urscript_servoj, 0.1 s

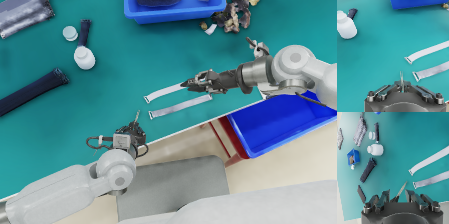R joints 21 17 -73 114 160 -28 21, 415 -80 208, 20 74 -64, -17 -62 -77, 36. L joints 33 -38 46 -127 -84 20 -67, 368 93 70, 62 -14 -77, -23 -97 0, 6. Camera 121 21 1040, 26 -4 -96, -15 -99 0
servoj([0.3736, 0.2910, -1.2731, 1.9952, 2.7936, -0.4850, 0.3645]) # right
rq_move(152) # right
servoj([0.5686, -0.6714, 0.8006, -2.2127, -1.4588, 0.3532, -1.1715]) # left
rq_move(238) # left

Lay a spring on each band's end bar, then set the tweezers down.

rq_move(153) # right
servoj([0.5688, -0.6736, 0.8018, -2.2060, -1.4560, 0.3522, -1.1673]) # left
rq_move(242) # left
